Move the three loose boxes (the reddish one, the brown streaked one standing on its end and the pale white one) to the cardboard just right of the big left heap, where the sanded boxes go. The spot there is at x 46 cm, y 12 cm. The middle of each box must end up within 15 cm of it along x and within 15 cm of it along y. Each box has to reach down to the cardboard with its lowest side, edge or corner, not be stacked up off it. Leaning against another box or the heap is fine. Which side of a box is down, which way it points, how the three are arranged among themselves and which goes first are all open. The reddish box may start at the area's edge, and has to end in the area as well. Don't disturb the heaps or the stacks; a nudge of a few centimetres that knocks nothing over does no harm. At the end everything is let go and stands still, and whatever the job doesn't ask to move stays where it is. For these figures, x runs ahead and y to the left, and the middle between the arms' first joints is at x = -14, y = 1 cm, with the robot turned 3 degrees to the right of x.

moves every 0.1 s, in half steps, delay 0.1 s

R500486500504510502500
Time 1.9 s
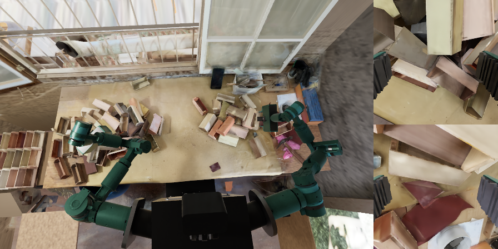C571 R615786355499595531496469595080e665745297 L384761320497595531571480568080e430740305

R503470499506518502500
R488462503509528504500
R473458506511534505500
R441454510515540506500
R416452514517544507500
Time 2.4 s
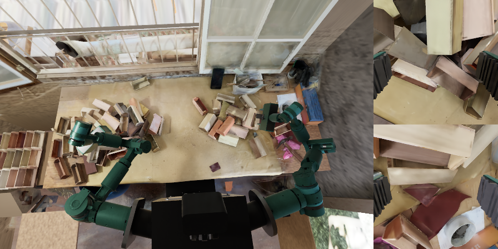C571 R608776356505592539524461589080e654747304 L384761320497595531571480568080e430740305

R402458517516544509500e373504563
R400464516516544509500e373496553
R402472515517546507500
R400478514517546507500
R409486514523540516500
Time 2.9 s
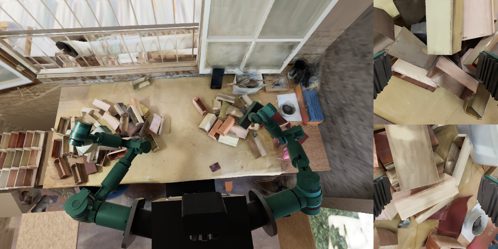C571 R585769360515587547559454566080e625749314 L384761320497595531571480568080e430740305

R423490513532532522500
R428496511532530522500e450520481
R425498512533530525500e448518480
R427500512531530524500
R428504511530530521500
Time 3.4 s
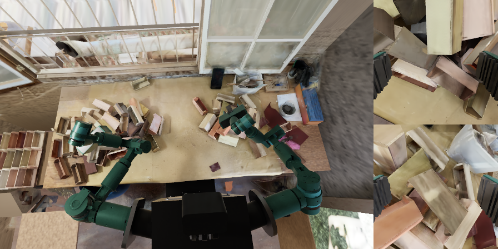C571 R563766364515574565585456530080e605753311 L384761320497595531571480568080e430740305

R435504509528526521500
R442504508525522517500
R456504507520520515500
R463504506519516512500
R474504504514514508500
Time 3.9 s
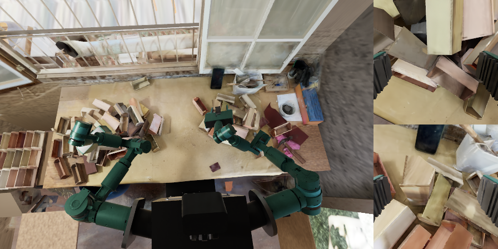C571 R547767367519560577595469501080e591758302 L384761320497595531571480568080e430740305

R478502501510510507500
R490500502505506504500
hold
R504502500
R504502500
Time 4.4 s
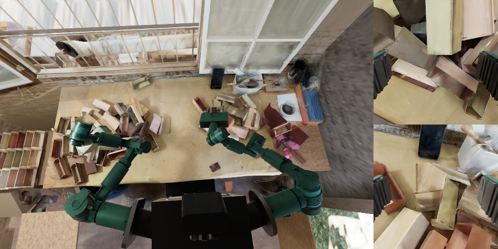C571 R543767367521557580596474494080e586759299 L384761320497595531571480568080e430740305

R506500501
hold
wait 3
R503520508500496500500
R507538518502494501500
R511544520502494501500
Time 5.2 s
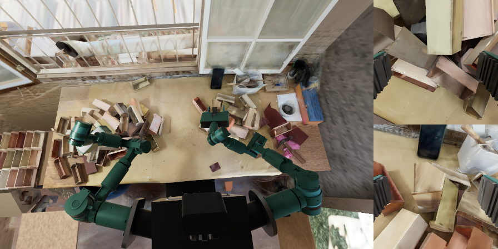C571 R544771369519556581596473495080e589760299 L384761320497595531571480568080e430740305

R509542519500492500500
R509542519500492500500
R511542520499494502500
R511538524
R510536528500496500500
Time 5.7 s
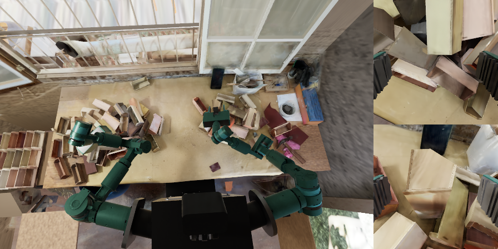C571 R546781375514556581597474501080e598764298 L384761320497595531571480568080e430740305

R508532532
R510530533
R507522529
R505516524
R501508513
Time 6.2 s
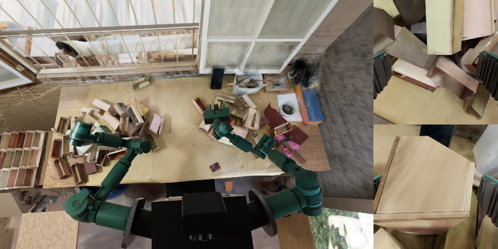C571 R548789382513556582597474502080e601764298 L384761320497595531571480568080e430740305

R500502504
hold
hold
R500500500500500500460
R500500500500500500460
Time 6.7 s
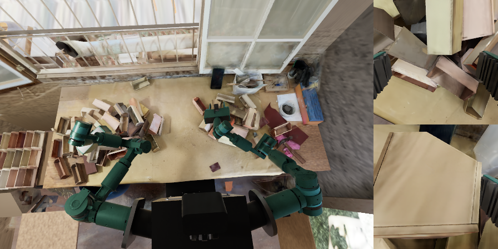C571 R548789382513556582597474502076e601764298 L384761320497595531571480568080e430740305

R500500500500500500460
R500500500502500501460
R500500500500500500460
R500500500500500500460
R500500500500500500460
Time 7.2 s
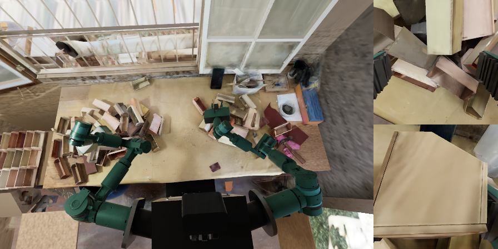C571 R548789382513556582597474502055e601764299 L384761320497595531571480568080e430740305

R501478498
R500452500
R497424501
R497408501
R467406501500492504490
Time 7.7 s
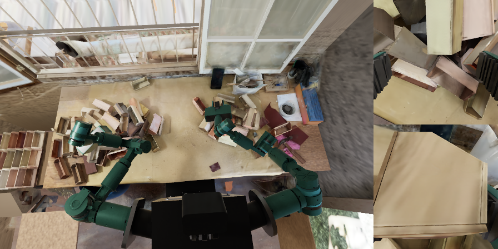C571 R549777382513556581596474502055e600761302 L384761320497595531571480568080e430740305

R435410500499484506490
R400450499496472509490
R381490499495462511490
R375512497495460511490
R374516499495462511490
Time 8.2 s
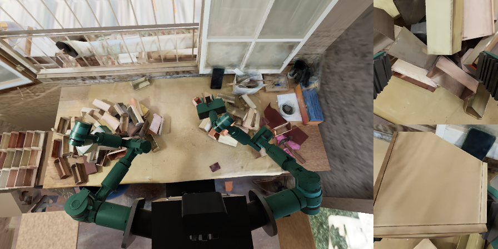C571 R526764382490559580595481525055e592754307 L384761320497595531571480568080e430740305

R377516498495464511490
R380514497495464511490
R386512497495466511490
R392512498495468511490e470488498
R399512496495470511490e468486497
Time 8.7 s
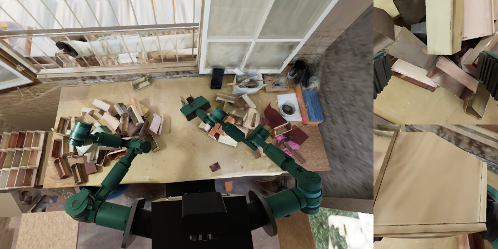C571 R492769382457559568581492559055e585750307 L384761320497595531571480568080e430740305

R406512497496472509490
R418518498496474509490
R427526497496474509490
R444538500498482506490
R458542502498492504490
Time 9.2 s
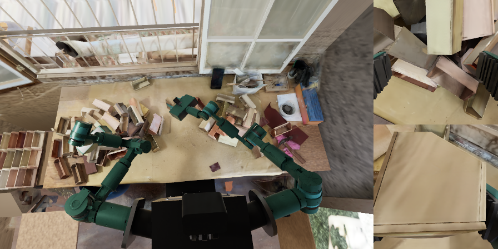C571 R473775381439558554566499575055e580746308 L384761320497595531571480568080e430740305

R472544499
R481544498
R488540497
R493534497
R496526500
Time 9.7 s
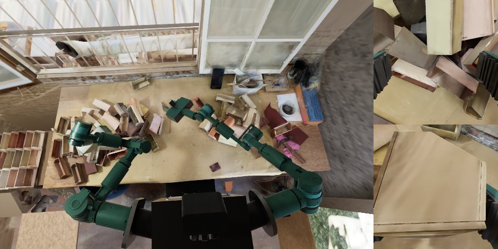C571 R466786381437557553564500577055e575745306 L384761320497595531571480568080e430740305

R497520501
R498510499
hold
hold
hold
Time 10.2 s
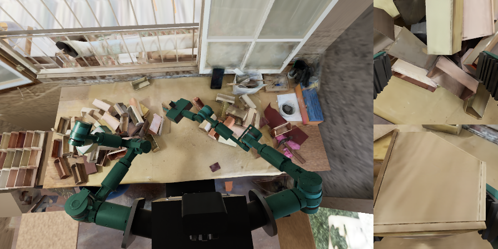C571 R466789381437557553564500577055e574746305 L384761320497595531571480568080e430740305

R500500500500500500526
R500500500500500500526
R500500500500500500522
R500500500500500500510
hold
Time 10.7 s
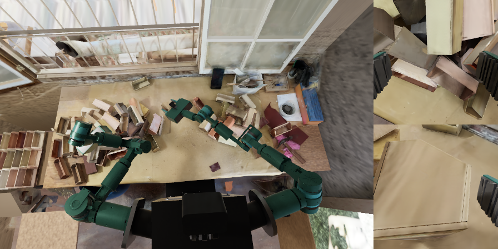C571 R466789381437557553564500577080e575746305 L384761320497595531571480568080e430740305

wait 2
R513482490
R524466480
R546458474
R563456470
R591476476499508497500
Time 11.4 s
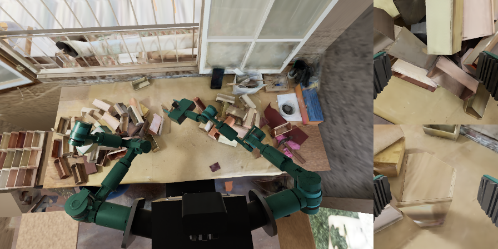C571 R472780377437557553564500577080e582751305 L384761320497595531571480568080e430740305

R613494481497516497500
R619516490497518497500
R618532498495516496500
R618538503496516494500
R614534503498516495500e569534471
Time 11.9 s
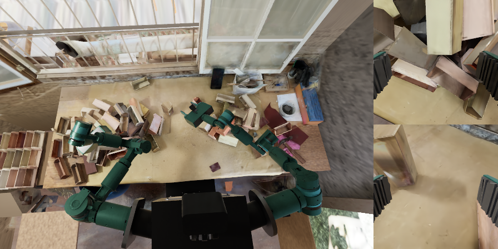C571 R504783373447560559575501567080e604761302 L384761320497595531571480568080e430740305

R602530500497516497500e561530469
R591528500496514498500
R576524500497510497500
R567522500497510497500
R552514500498508499500
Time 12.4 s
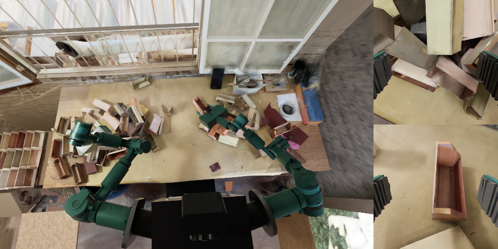C571 R525789374455563564582500558080e618766297 L384761320497595531571480568080e430740305

R539512499498506499500
R520506500
R504502500
hold
hold
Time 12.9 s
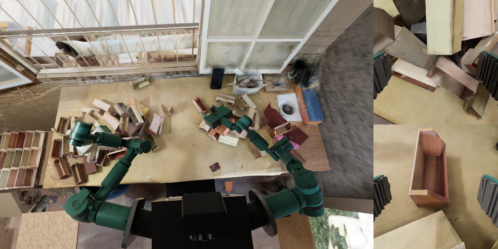C571 R532791374458564565584500555080e622767295 L384761320497595531571480568080e430740305

R494514508
R486526518
R482532521
R481532520
R481530520
R482530523
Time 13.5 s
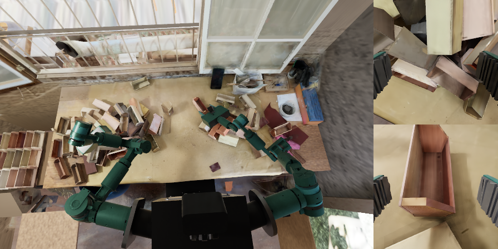C571 R528799379458564564584501554080e618767295 L384761320497595531571480568080e430740305

R484528523
R484526523
R484520522
R486516518
R492508508
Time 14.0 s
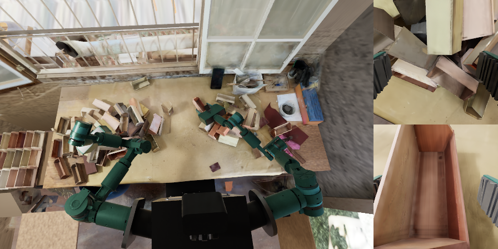C571 R524806384458564564584501554080e614767296 L384761320497595531571480568080e430740305

hold
hold
hold
R500500500501500498460
R500500500501500498460
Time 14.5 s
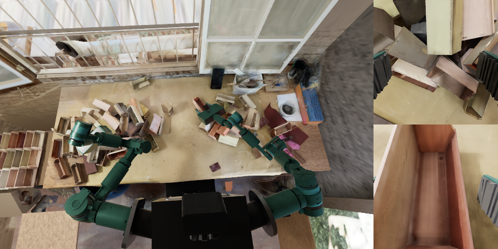C571 R523806385458564564584500554071e613767297 L384761320497595531571480568080e430740305

R500500500500500500460
R500500500500500500460
R500500500500500500460
R500502500500500500460
R500500500500500500460
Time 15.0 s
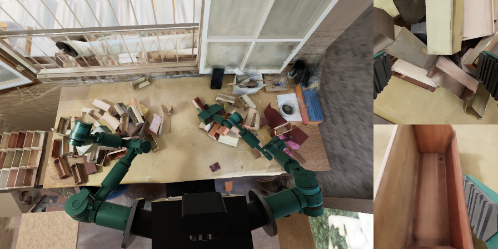C571 R523806385458564564584500555050e611766297 L384761320497595531571480568080e430740305

R486480503
R471462507
R441462510500494500490
R420470514500490500490
R418482515500490500490
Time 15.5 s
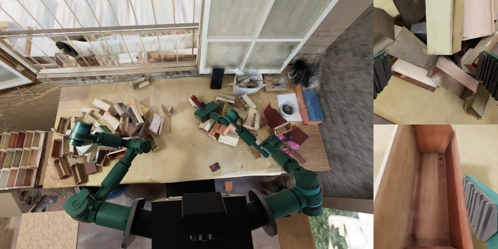C571 R515800386457564563582500557050e605763300 L384761320497595531571480568080e430740305

R418490513500492500490
R425500512500492500490
R431502510500492500490
R444508509500492500490
R451512507501492503490
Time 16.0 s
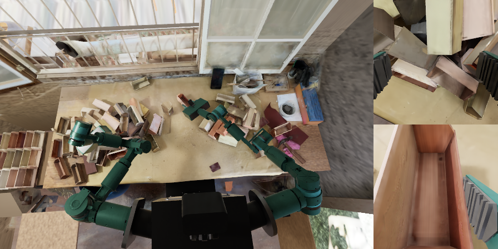C571 R496800389453565559578499563050e590756304 L384761320497595531571480568080e430740305

R465520507
R474524504
R484522502
R491516501
R497508501
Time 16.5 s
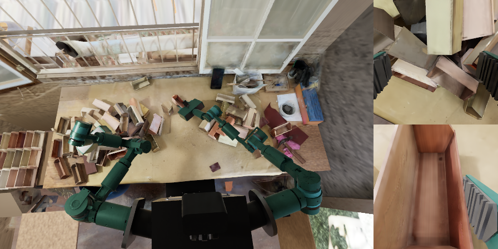C571 R489805390450564558576500565050e583752305 L384761320497595531571480568080e430740305

hold
hold
hold
R500502500500498500531
R500502500500498500531
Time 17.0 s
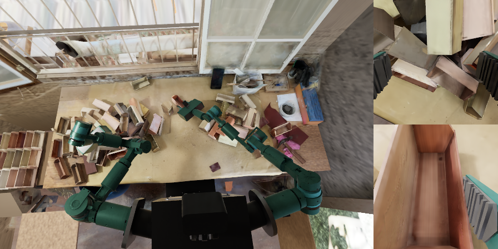C571 R488806390450564558575500566054e583752305 L384761320497595531571480568080e430740305

R500500500500500500526
R500500500500500500515
hold
hold
hold
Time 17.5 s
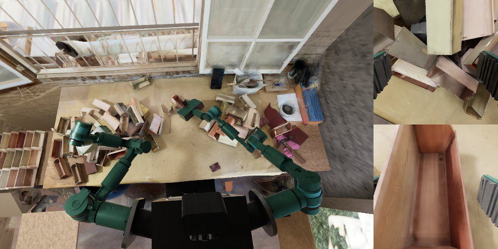C571 R488806390450564558575500566080e584753305 L384761320497595531571480568080e430740305

hold
R509482489
R518464479
R533452468
R543446460
R550456460494514498500
R551468463490528498500
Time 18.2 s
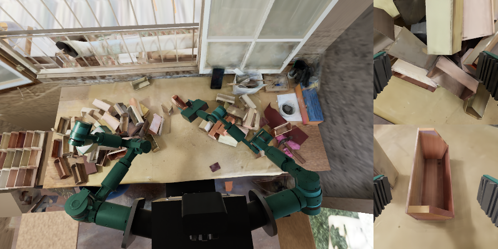C571 R497793383452565559578501562080e590757303 L384761320497595531571480568080e430740305

R544478469487538499500
R540488473483546499500
R537494474481548498500
R535494474483546499500
R540496473483546499500
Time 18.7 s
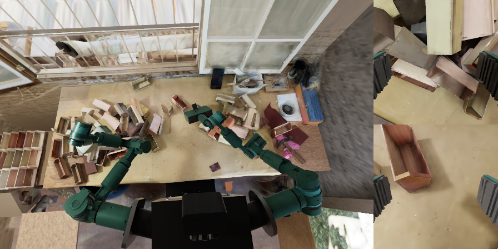C571 R508790375478575563596507525080e581759297 L384761320497595531571480568080e430740305

R541498474484548497500
R542500472484548497500
R544500469483548499500
R548504468483546499500e478476510
R547504470483544499500e488476519
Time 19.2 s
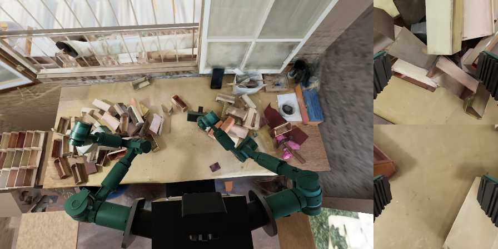C571 R520791367506585553598506479080e570755293 L384761320497595531571480568080e430740305

R546504474486540498500
R540502473487536499500
R533504479489530500500
R527504483491526501500e504484521
R519502486494520499500e511484526
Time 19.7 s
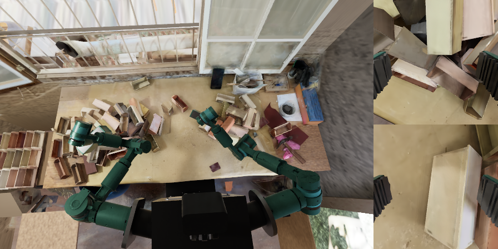C571 R530792361520590540587502451080e567751295 L384761320497595531571480568080e430740305

R517500492494514498500
R508500497496506498500
hold
hold
hold
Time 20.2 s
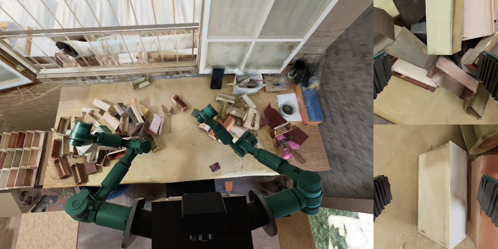C571 R532792360524590535583500444080e568749298 L384761320497595531571480568080e430740305

R499512502501502503500
R499526502
R497530501
R497528503e513500510
R491518507e508490517
R486508513
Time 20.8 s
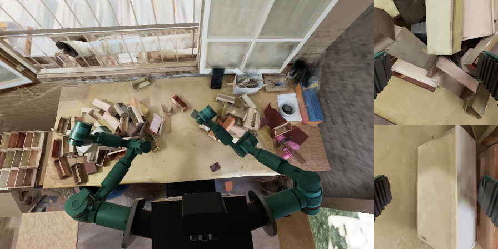C571 R531799360524591535582500443080e569749298 L384761320497595531571480568080e430740305

R481502514
R483500510
R491500490
R499500471e516510503
R504502465e522514505
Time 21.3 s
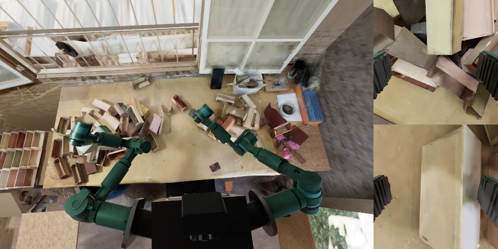C571 R528798359523591535583501444080e568747300 L384761320497595531571480568080e430740305

R506500470
R503500482
R501502494
hold
hold
